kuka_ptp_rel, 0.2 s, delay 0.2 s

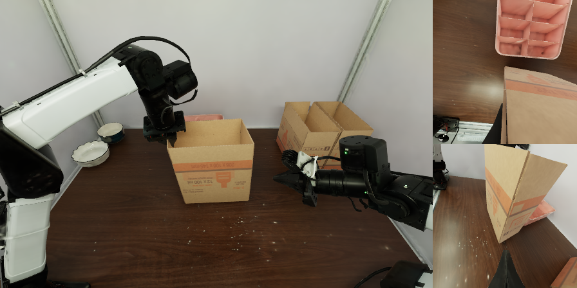R joints 34 55 32 -6 -26 -31, 225 -166 190, 43 80 -42, 90 -34 28, 0. L joints -45 119 134 -93 -10 -57, 316 125 228, 25 -2 -97, 21 -97 7, 2. Camera -113 -14 582, 77 2 -64, 2 -100 0

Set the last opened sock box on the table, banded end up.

R: PTP_REL {A1 0.00, A2 0.00, A3 0.00, A4 -0.08, A5 0.00, A6 0.00}
L: GRIP(0.0)
